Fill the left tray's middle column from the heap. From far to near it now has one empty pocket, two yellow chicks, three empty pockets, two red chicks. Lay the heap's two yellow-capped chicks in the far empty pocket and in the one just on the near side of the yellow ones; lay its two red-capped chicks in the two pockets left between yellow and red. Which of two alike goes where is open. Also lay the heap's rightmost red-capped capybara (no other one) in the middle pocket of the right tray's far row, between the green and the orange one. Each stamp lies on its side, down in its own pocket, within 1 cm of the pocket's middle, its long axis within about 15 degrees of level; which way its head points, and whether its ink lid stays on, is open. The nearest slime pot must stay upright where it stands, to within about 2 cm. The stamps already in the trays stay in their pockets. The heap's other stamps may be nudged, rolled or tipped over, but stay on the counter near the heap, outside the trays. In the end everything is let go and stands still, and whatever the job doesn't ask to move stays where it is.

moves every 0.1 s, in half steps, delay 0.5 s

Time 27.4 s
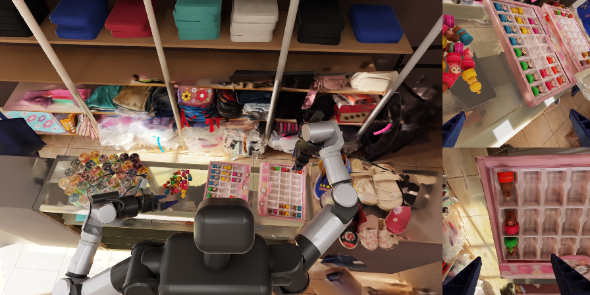C558 R579778404492599507483506402069e594715335 L449776361580548537561436453104e376751276

L539520486480510527500e510468591
L525522492484506531500e513460585
L512522497488502531500e513454575
L498522504490496533500e514450567
L485520511494492536500e516446559
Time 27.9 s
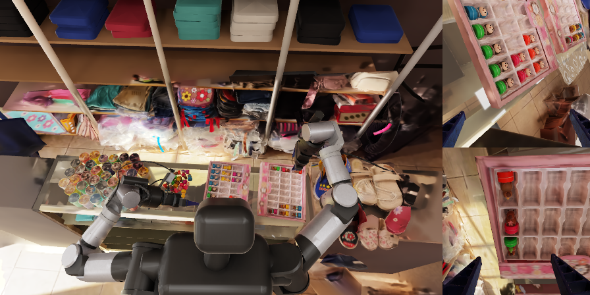C558 R579778404492599507483506402069e594715335 L468780358578562512561431460104e376749300

L477514517498490536500e515444551
L471510522500486534500e515442543
L464506528502482532500e514444535
L458502531504482530500e512446527
L458496533506480526500e511448521
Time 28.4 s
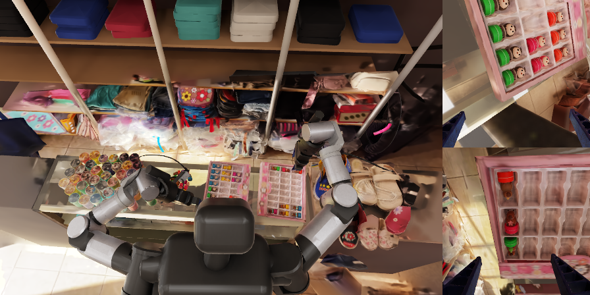C558 R579778404492599507483506402069e594715335 L470786358556583504580448469104e380738319

L456492535508478525500e511450515
L458490533509480523500e509454511
L460488531509482519500e509460509
L464486528509484517500e506466504
L468486524509486513500e506472502
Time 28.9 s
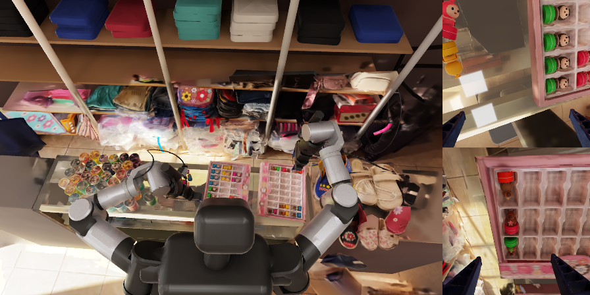C558 R579778404492599507483506402069e594715335 L460788365529595513595473484104e383724328

L475488518507488510500e504478500
L481492513503490508500e504484500
L490494507502496504500e502490500
L496498504e498496498
hold
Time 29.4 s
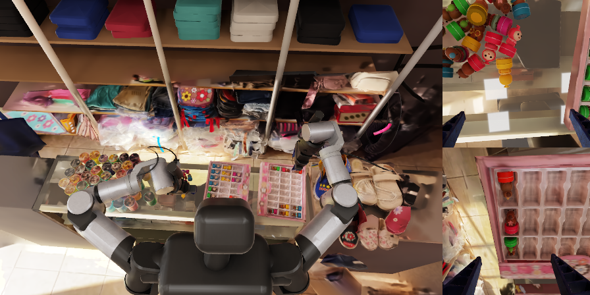C558 R579778404492599507483506402069e594715335 L451785372511597524599489498104e385714330

hold
hold
hold
L502510504502500500460
L505522508502500500460
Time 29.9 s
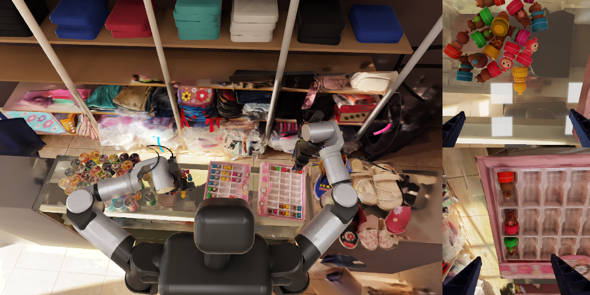C558 R579778404492599507483506402069e594715335 L448784374506596526600493502104e386712330

L508530505498500500460
L504522504498500500461
L504522506500500500473
L506526506500502500488
L506530504
L502522504
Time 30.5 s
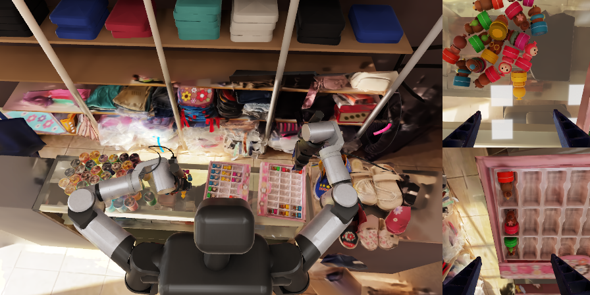C558 R579778404492599507483506402069e594715335 L449787375506596527600493502060e386713331

L502522504
L504526506
L504530506
L502522504
L502522502
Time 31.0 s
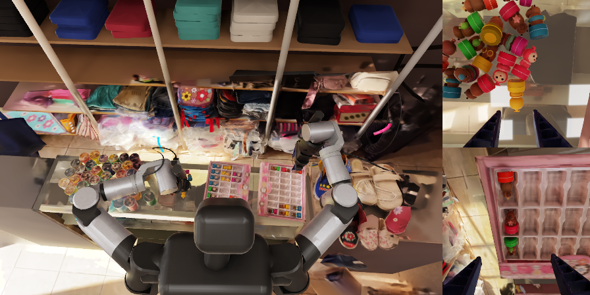C558 R579778404492599507483506402069e594715335 L450793377507596527600493501033e388717333

L502528504
L502526504
L502518502
L502516504
L500514502
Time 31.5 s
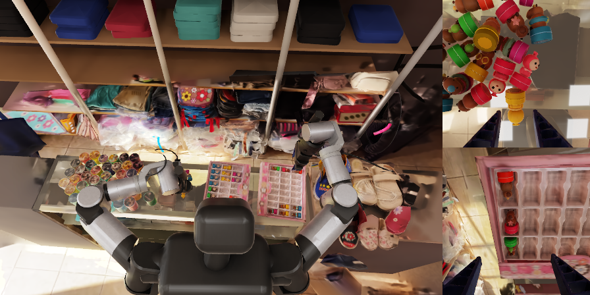C558 R579778404492599507483506402069e594715335 L451798379507596527600493501033e389720334

L500510500
L500504500500502500480
L500502498500502500480
L500502498500500500488
L500502498500500500492
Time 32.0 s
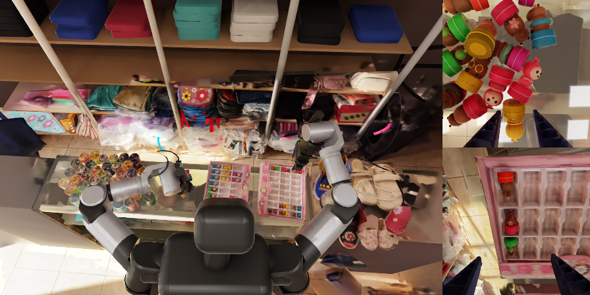C558 R579778404492599507483506402069e594715335 L451803380507596526600493501033e390722335

L500502498500500500492
L500502498500500500492
L500490498
L500478498
L500462502
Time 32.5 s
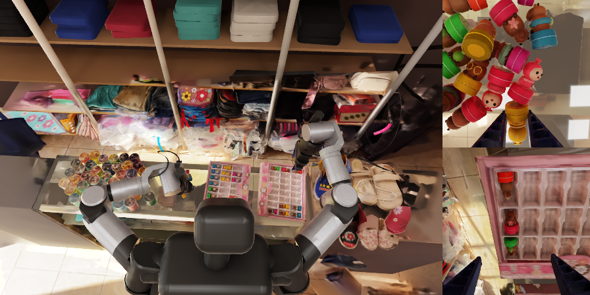C558 R579778404492599507483506402069e594715335 L451803380507596527600493500022e390722335

L502454506
L517446519498486496490
L532440530494470494490
L526460526498480496490
L509484513
hold
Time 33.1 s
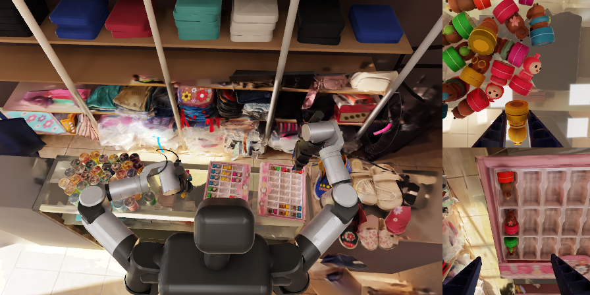C558 R579778404492599507483506402069e594715335 L451798380507596526600493501022e390720336

hold
hold
L502498504e504500502
L511500509498492498490e511502509
L523502514496480498490e525504520
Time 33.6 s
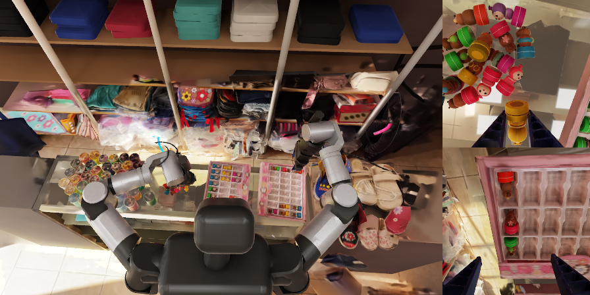C558 R579778404492599507483506402069e594715335 L455790383506597524599490514022e394718339

L531502520494472498490e538506529
L540502525492466495490e548506533
L548504525490458495490e558506536
L555506524490454497490e570506537
L559504522490452499490e580504535
L563504518490448503490e588502532
L563504512492448505490e592500528
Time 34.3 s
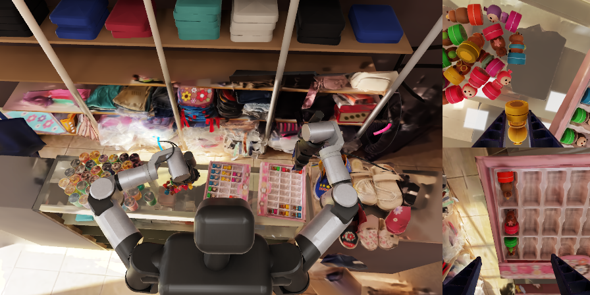C558 R579778404492599507483506402069e594715335 L461791387504598521593489534022e402719344

L564502506494448506490e593498520
L560500502495448508490e591496512
L558500498497450510490e592494506
L553498493499454510490e586494500
L545498493499456510490e576496495
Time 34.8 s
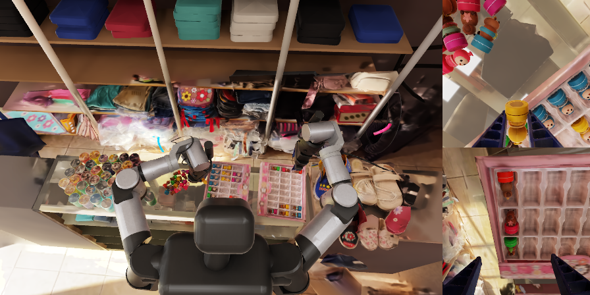C558 R579778404492599507483506402069e594715335 L477793391496599512568494573022e422720352

L539498490501462508490e567496492
L529498492503470508490e553496491
L520496493502480506490e539498492
L512498495500488504490e522498495
L504498498e508498499
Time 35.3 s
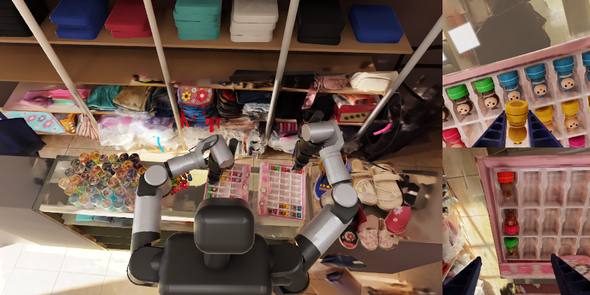C558 R579778404492599507483506402069e594715335 L492793390484599505529500596021e443719354

hold
hold
hold
hold
L504512502
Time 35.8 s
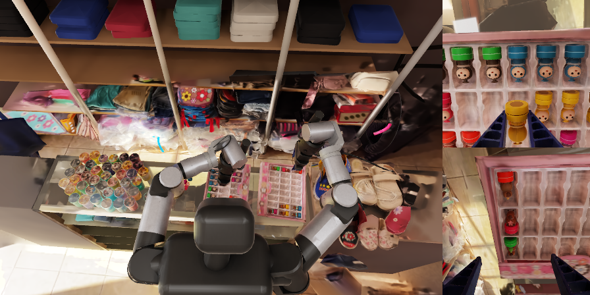C558 R579778404492599507483506402069e594715335 L496792388479598503513500599021e454719353

L506524504502502498490
L506526502
L502524500
L502524500
L498518500e504494498
L498512500e504488498
L496502506502500502514
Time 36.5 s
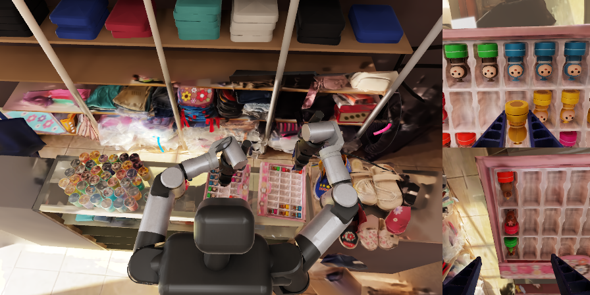C558 R579778404492599507483506402069e594715335 L497795389480598504514499599022e454720352

L500500502500500500506
hold
hold
hold
hold
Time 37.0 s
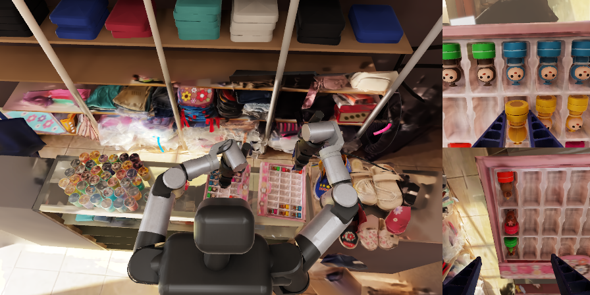C558 R579778404492599507483506402069e594715335 L497799389480598504513499599024e455720352

hold
L500484500
L500466500
L480448505500486500505
L461440510500472500505
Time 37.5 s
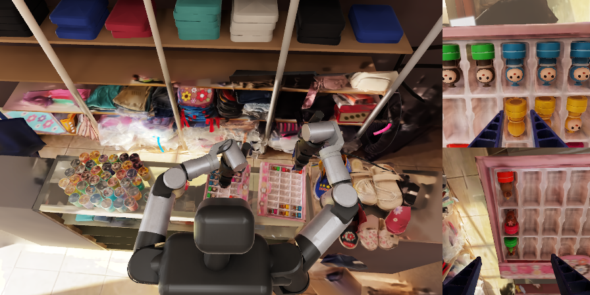C558 R579778404492599507483506402069e594715335 L497799389480598503513499599027e454719352

L473462508500480500500
L496490502
hold
hold
hold
L490500501500494500500e490500501
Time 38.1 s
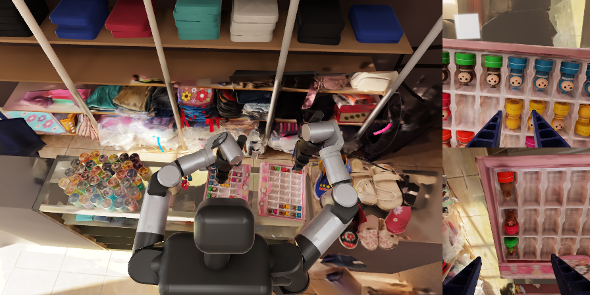C558 R579778404492599507483506402069e594715335 L492788390480598501501499600031e452715353

L466502506498476498500e472500504
L435506508496452498500e447498507
L409510510494434500500e431500508
L393512505492424499500e420500503
L386512499492418501500e412500498
L388512493492420503500e414500492
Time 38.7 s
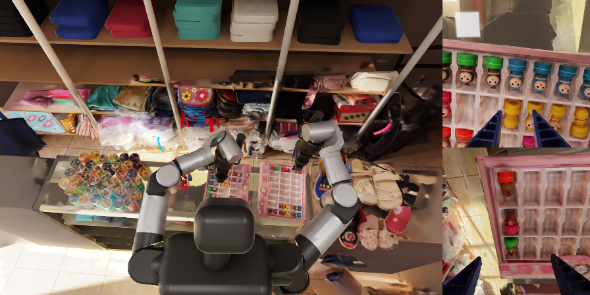C558 R579778404492599507483506402069e594715335 L490788390481598498493500600031e447714353

L403512488492430503500e427500489
L425508487492446503500e443500490
L455506489494468504500e466500492
L482502495498488502500e486500497
L494502500
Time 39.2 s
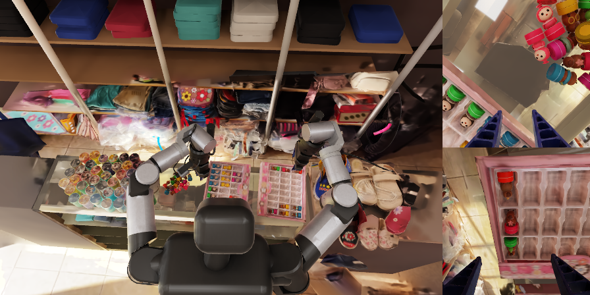C558 R579778404492599507483506402069e594715335 L464791391488597481430506571031e430714354

L498500500
hold
hold
L502508496
L503516492
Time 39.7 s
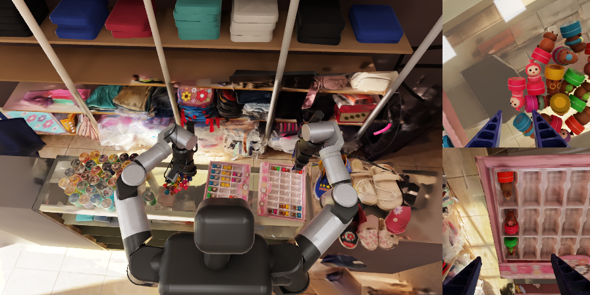C558 R579778404492599507483506402069e594715335 L453792389492596474414507550031e421714352

L503520488
L501520490
L501520492
L499520492
L497524492
L497528492
L497524492e496500500
